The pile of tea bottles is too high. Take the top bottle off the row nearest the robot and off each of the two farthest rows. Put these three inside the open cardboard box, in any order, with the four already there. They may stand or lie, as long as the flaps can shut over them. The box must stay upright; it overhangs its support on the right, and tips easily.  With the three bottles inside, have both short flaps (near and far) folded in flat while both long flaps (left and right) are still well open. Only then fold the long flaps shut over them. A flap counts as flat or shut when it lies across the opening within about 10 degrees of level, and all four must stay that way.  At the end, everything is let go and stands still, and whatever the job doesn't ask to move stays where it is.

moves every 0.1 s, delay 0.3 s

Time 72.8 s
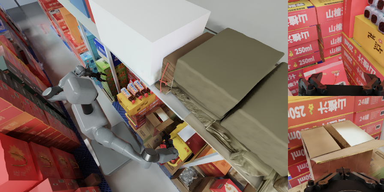C557 R546853370484553583598501518000e498747281 L390789498580557518522500402089e276760418

R491487512
R488478518
R488478520
R491486515
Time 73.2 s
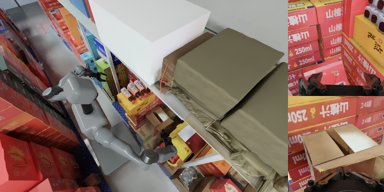C557 R543851374484554583598501518000e497746278 L390789498580557518522500402089e276760418

R492493512
R491494512
R492494511
R492496511
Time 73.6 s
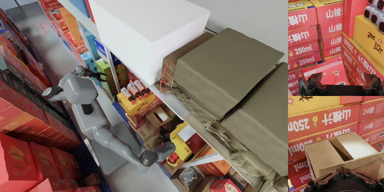C557 R539845380484553583598501518000e496743276 L390789498580557518522500402089e276760418

R491499512
R490501513
R489501514
R490501513
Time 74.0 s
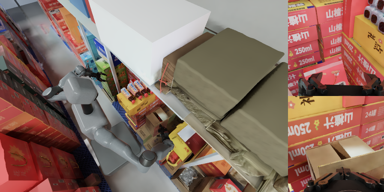C557 R537844384485553584598500518000e496742276 L390789498580557518522500402089e276760418

R490503513
R491506512
R489508512
R489509512
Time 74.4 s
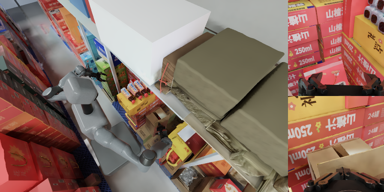C557 R533845390485552584598500518000e497742277 L390789498580557518522500402089e276760418

R489509511
R490511510
R491512509
R492514508
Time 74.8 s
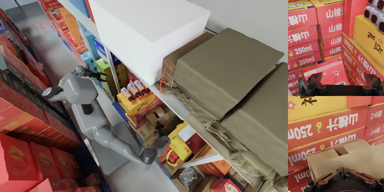C557 R531847393485553584598500518000e498743280 L390789498580557518522500402089e276760418

R493514507
R494513507
R495513506
R496514505
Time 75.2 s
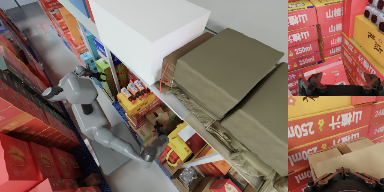C557 R528852396484553584598500518000e499745283 L390789498580557518522500402089e276760418

R497515505
R497514505
R498511503
R499509502
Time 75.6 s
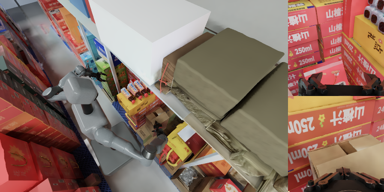C557 R527857398484553584598500518000e501747286 L390789498580557518522500402089e276760418

R487494501502508500500
R474480501503515499500
R468480500504512501500
R478487501503508501500
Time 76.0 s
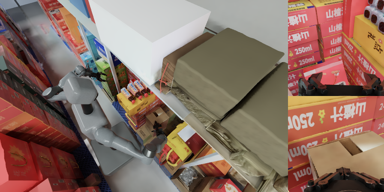C557 R526859400489552585599499513000e500748285 L390789498580557518522500402089e276760418

R485494501502507500500
R484494501502506500500
R483496501502506501500
R486499500501504501500
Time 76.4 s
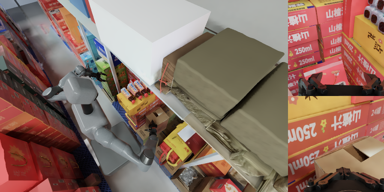C557 R517853400502549587600498498000e496746277 L390789498580557518522500402089e276760418

R485502501501504501500
R486503502501506500500
R481504503501505501500
R480504503501505501500
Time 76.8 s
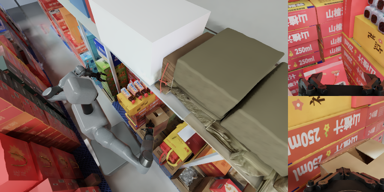C557 R513852400510547588599498490000e495746274 L390789498580557518522500402089e276760418

R481504504502505501500
R479505504502505501500
R485505502
R484505503501502501500
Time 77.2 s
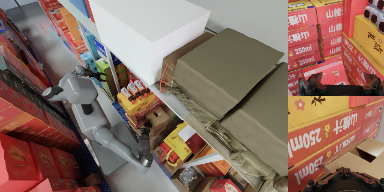C557 R508853401518545588598498481000e495748275 L390789498580557518522500402089e276760418

R487504504501505500500
R480505505501505501500
R479504506502504501500
R480505505502504501500
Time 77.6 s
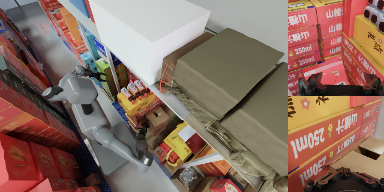C557 R504854402524544586597498474000e496751277 L390789498580557518522500402089e276760418

R481505505501505501500
R483508507501505501500
R484510508502504501500
R485513508502504501500
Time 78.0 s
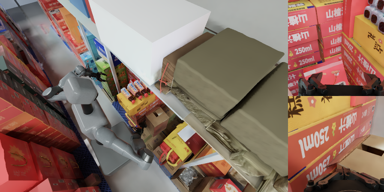C557 R498856403532542585594498466000e497756282 L390789498580557518522500402089e276760418

R488514507501504501500
R487514507501504501500e497525510
R491509505e495520503
R494512504500502501500
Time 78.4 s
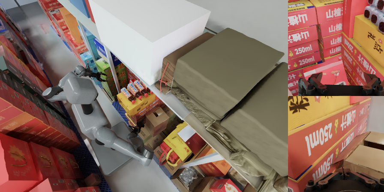C557 R494860405538541583591499459000e498763287 L390789498580557518522500402089e276760418

R499513505501503500500
R498514508
R497516507501502500500
R499515507e493521506
